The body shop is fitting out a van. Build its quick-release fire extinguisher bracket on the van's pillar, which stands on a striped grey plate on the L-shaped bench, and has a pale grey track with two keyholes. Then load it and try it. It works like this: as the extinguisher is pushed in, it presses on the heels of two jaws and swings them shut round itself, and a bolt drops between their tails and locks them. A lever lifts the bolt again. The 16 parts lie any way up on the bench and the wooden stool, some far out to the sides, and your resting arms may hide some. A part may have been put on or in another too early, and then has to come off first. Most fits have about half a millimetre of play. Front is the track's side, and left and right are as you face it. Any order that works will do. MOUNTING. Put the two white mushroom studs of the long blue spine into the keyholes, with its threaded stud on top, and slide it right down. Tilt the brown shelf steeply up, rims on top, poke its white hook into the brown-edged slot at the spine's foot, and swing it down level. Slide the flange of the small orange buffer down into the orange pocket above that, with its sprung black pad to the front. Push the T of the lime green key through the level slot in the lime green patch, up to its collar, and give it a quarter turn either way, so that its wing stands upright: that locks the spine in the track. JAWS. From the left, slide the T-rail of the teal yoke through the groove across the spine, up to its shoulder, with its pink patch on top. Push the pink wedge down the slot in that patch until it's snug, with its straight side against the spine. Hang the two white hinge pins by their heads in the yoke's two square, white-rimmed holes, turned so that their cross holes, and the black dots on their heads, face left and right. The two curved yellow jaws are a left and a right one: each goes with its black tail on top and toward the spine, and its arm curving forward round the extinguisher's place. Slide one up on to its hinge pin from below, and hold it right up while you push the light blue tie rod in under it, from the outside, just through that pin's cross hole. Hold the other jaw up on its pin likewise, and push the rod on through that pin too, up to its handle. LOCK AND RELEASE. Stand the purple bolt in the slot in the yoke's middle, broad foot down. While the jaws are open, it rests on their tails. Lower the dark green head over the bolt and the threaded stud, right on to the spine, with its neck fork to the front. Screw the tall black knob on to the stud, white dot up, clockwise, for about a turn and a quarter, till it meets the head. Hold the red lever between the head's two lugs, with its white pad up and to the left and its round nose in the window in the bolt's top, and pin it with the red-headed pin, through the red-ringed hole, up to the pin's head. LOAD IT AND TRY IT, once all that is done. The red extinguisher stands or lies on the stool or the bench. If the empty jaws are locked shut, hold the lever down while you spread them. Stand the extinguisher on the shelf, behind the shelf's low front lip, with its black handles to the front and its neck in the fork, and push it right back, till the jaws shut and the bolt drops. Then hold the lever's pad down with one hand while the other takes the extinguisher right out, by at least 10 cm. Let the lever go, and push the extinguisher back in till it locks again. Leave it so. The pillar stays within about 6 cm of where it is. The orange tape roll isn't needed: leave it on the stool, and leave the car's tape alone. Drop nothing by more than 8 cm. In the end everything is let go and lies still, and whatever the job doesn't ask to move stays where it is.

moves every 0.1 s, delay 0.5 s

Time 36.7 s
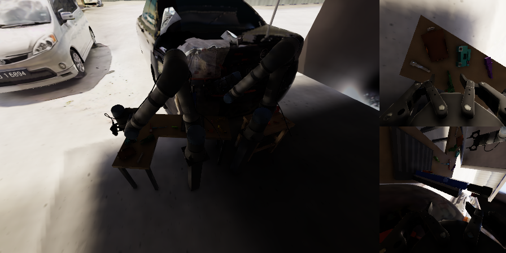C546 R522664520415552511447418479087 L385711417500600509453492588070

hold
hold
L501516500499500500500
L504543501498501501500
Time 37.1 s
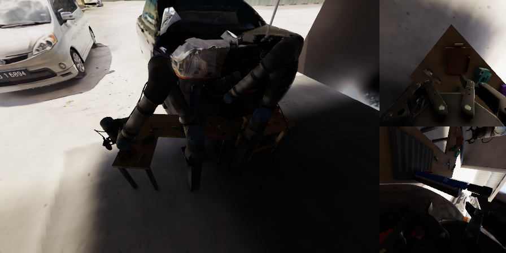C546 R522664520415552511447418479087 L381718402507600506437500577070

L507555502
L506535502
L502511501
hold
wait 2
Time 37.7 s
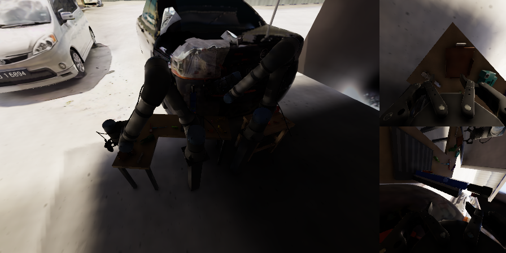C546 R522664520415552511447418479087 L382730402506600504437501578070

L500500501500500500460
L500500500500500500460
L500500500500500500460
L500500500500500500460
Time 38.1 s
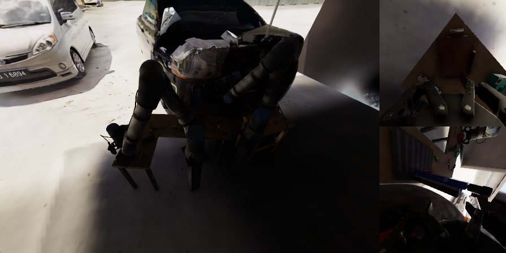C546 R522664520415552511447418479087 L382733402506600504437501578070

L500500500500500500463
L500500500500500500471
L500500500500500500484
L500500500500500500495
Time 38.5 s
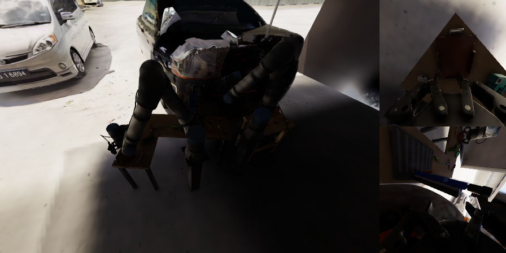C546 R522664520415552511447418479087 L382733402506600504437501578037

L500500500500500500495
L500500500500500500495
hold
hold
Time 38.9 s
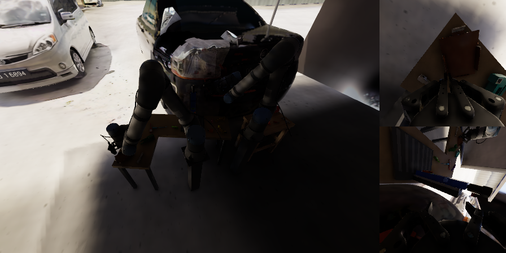C546 R522664520415552511447418479087 L382733402506600504437501578005

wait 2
L500488500
L501476501
L500466500
L500466500
L499478500
L500490500
hold
